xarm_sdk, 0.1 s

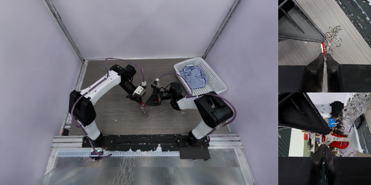R 195 -14 182, -13 99 0, -1 0 -100, 2. L 202 23 188, -47 -67 -57, -82 57 1, 6. Camera -113 15 856, 49 2 -87, 0 -100 -3
right.set_servo_cartesian([195.1, -13.6, 181.8, -90.2, 0.4, 7.4])
right.set_gripper_position(22)
left.set_servo_cartesian([201.8, 22.5, 187.6, 179.4, -54.9, -124.1])
left.set_gripper_position(56)

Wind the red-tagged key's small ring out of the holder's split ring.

right.set_servo_cartesian([196.1, -13.6, 182.0, -90.2, 0.9, 7.0])
right.set_gripper_position(160)
left.set_servo_cartesian([203.4, 23.1, 187.8, 179.5, -54.7, -123.9])
left.set_gripper_position(0)
